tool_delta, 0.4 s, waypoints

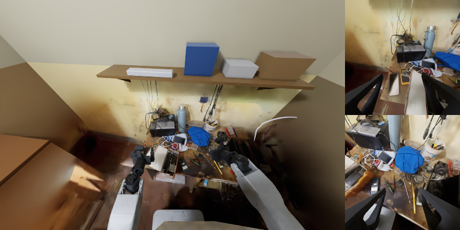R 288 641 313, -20 70 69, 95 -3 31, 77. L -177 605 298, 2 34 94, 100 0 -2, 89. Base. Camera 895, 0 70 72, 100 0 0

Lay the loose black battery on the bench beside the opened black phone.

R516462524523487500489 L500500500 B500500500
